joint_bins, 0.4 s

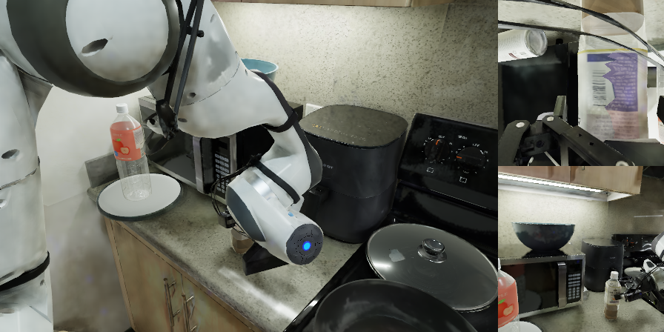R joints -23 10 17 -142 101 125 -149, 539 116 127, 50 77 -39, -84 54 0, 88. Camera -13 -332 618, 70 54 -46, 61 -79 0

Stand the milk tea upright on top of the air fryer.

128 128 128 128 128 128 128 139
